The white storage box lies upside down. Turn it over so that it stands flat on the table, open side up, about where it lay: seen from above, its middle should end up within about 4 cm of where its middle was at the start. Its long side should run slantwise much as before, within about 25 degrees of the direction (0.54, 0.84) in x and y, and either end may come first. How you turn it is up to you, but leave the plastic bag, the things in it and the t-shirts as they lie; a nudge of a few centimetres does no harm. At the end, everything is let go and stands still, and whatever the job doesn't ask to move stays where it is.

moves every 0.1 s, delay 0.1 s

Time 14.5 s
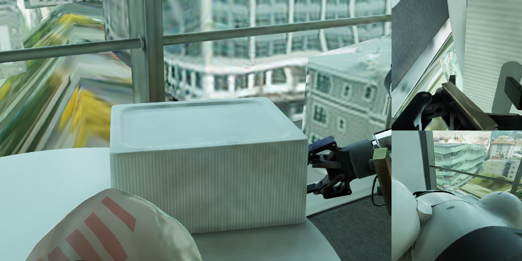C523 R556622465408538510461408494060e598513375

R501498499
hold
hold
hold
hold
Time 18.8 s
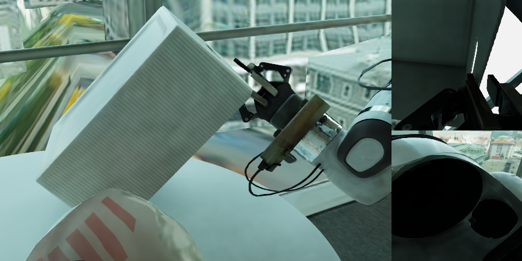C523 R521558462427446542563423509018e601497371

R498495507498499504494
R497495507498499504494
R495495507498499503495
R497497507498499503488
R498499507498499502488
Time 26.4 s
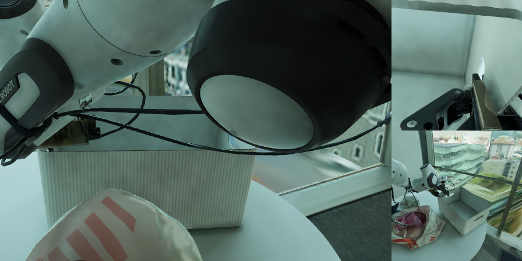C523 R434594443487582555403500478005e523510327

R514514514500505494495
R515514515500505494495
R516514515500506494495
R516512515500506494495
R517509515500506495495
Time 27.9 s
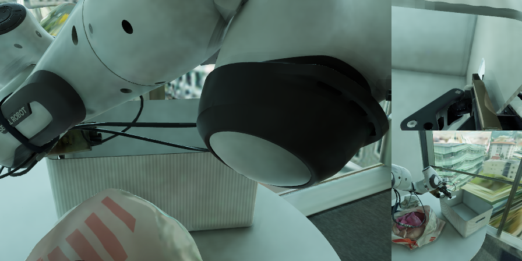C523 R438599448496583556402508482005e524518331

R499503495
R499503495
R499503496
R499503496
R499503496
R499503496
R499503496
R499503496
R499503496500500500514
R500503497500500500513
R501503498500500500512
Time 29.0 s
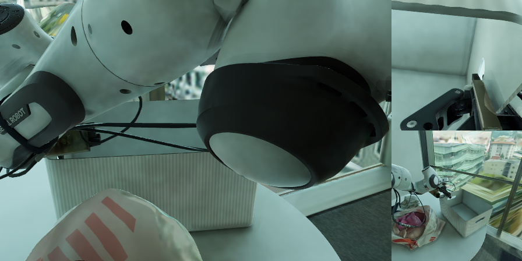C523 R437599447496583556402508482010e524518331

R502501500
R504501502
R504501503
R504501503
R504501503
R504501503
R504501503
R504501503
R505498501500500500516
R505496499500500500516
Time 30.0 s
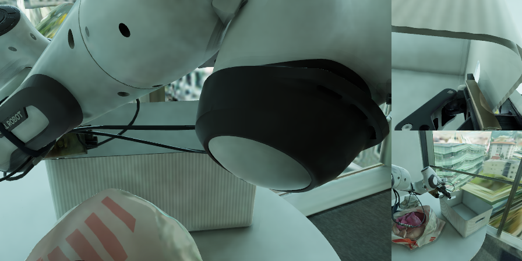C523 R437600446496583556402507482019e524518330

R505483491500500500527
R505471482500500499519
R505453472499500500525
R503435465499499501517
R503423463499499501514
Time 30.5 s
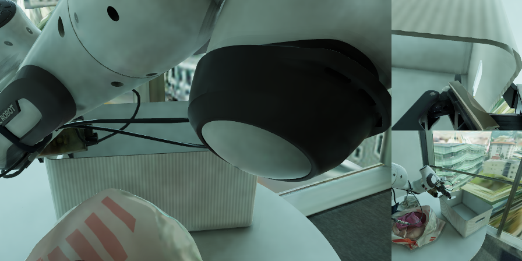C523 R438595443498582557402509483051e523513326

R505418464499499501509
R508440473
R510462482
R509481490498498499500
R507490496
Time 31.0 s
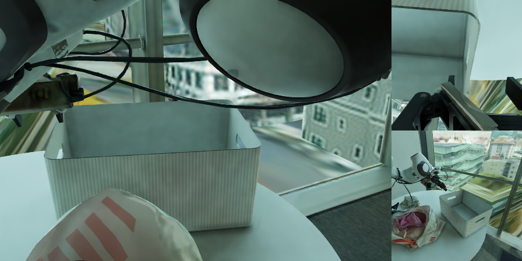C523 R437575433496582557402507484062e523497315

R504490498
R500488498
R498486498
R497488498
R498493499
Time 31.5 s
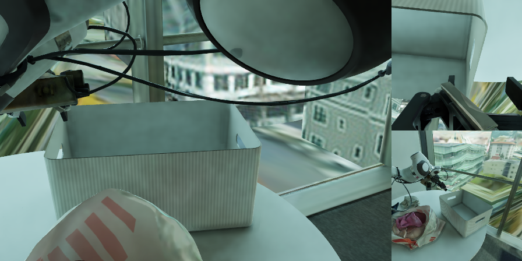C523 R439574433497583556402508482062e524495314

R500498500
R500502501
R500503501
R499502501
R498501501
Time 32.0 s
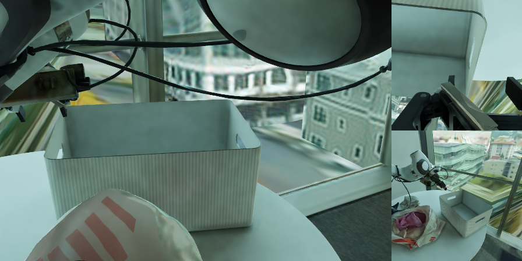C523 R439573432496583556402508482062e524493314

R498501501
R498501501
R498501501
R498501501
R498501501
R498501501
R498501501
R498501501
R498501501
R498501501
R498500501
R498500501
R499499501
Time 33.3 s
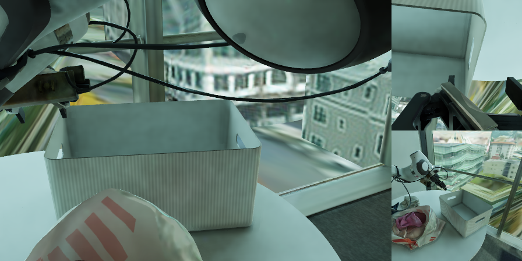C523 R439573432496583556402508481062e524494314

hold
hold
hold
hold
hold
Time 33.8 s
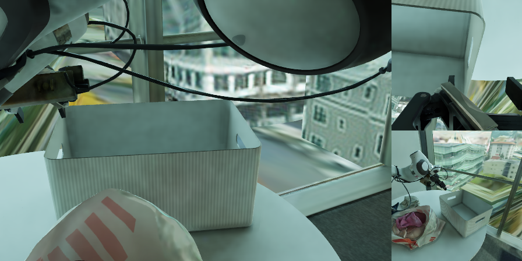C523 R439573432496583556402508481062e524494314

done
